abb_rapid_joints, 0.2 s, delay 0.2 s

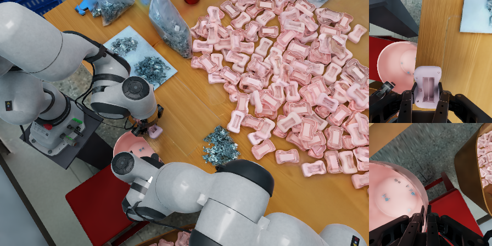R joints 91 45 2 -113 -4 158 149, -33 115 -86, 1 -1 -100, -80 -61 0, 8. L joints -52 -5 -17 -166 -8 162 -141, 136 160 60, -1 0 -100, 98 -18 -1, 42. Camera -61 -114 1125, 25 16 -96, 53 -85 0
T_ROB_R: MoveAbsJ [90.7,45.3,2.2,-112.8,-4.3,158.4,148.8], vmax, fine, tool0;
T_ROB_R: g_MoveTo 8.1;
T_ROB_L: MoveAbsJ [-51.7,-5.3,-16.5,-166.5,-7.9,161.6,-140.6], vmax, fine, tool0;
T_ROB_L: g_MoveTo 42.2;

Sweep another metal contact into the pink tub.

T_ROB_R: g_MoveTo 0.4;
T_ROB_L: MoveAbsJ [-45.5,2.1,-11.5,-157.1,-0.8,159.3,-134.5], vmax, fine, tool0;
T_ROB_L: g_MoveTo 1.9;
